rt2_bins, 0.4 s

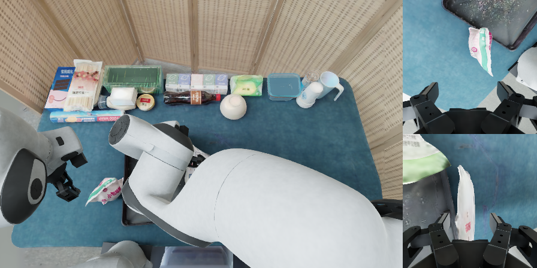R 319 37 142, -1 -46 -89, -1 -89 46, 60. L 238 369 254, -8 12 -99, -78 -63 -1, 85. Camera 166 7 848, 36 2 -93, 7 -100 0

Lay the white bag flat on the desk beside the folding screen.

0 128 126 124 128 128 129 75 128 128 128 128 128 128 0
